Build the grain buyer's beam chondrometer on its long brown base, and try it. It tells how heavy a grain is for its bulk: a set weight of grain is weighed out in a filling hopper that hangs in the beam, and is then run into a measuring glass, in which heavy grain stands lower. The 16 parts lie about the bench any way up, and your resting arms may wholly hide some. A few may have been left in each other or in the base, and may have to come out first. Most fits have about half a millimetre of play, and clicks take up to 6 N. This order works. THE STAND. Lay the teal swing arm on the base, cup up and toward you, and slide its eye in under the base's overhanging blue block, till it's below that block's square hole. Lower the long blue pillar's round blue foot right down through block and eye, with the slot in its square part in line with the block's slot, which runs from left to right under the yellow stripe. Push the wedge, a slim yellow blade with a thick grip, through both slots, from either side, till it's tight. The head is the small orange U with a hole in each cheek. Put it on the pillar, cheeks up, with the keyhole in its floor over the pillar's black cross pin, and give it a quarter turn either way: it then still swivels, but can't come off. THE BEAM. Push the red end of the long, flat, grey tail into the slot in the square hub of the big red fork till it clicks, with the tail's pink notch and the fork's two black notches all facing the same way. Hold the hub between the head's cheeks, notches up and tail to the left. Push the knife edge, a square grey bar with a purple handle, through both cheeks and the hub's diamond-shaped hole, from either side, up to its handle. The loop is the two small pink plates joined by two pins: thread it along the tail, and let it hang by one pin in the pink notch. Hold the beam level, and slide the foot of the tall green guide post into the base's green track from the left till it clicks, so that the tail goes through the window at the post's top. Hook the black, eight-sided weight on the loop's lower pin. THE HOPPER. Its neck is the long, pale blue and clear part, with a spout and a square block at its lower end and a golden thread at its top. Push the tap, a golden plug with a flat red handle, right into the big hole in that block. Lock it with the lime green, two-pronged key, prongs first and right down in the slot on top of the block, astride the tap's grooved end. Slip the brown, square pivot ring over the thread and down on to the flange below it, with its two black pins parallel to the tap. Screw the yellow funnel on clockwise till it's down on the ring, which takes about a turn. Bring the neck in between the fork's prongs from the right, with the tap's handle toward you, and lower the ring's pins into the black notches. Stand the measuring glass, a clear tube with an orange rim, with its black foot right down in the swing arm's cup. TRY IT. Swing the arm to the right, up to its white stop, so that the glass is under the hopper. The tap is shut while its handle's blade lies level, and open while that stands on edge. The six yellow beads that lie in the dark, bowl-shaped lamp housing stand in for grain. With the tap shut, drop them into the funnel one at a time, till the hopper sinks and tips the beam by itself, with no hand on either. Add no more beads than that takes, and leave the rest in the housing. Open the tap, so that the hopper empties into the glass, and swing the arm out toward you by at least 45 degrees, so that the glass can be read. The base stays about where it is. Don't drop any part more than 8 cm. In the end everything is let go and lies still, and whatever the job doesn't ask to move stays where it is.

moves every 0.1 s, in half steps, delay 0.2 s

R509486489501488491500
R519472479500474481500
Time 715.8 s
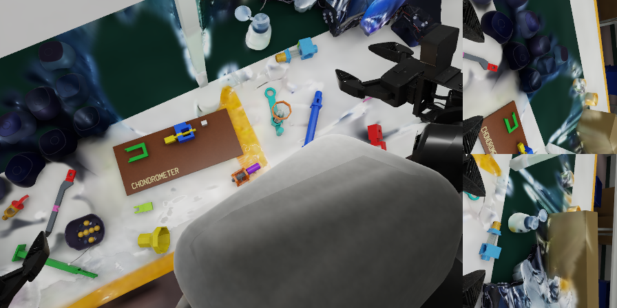C578 R562657343451555568581499559093e593652228 L389662248501557582600499499093e461643159

R526464477503472476500
R526464477503472476500
R524466476501470477500
R526464477503472476500
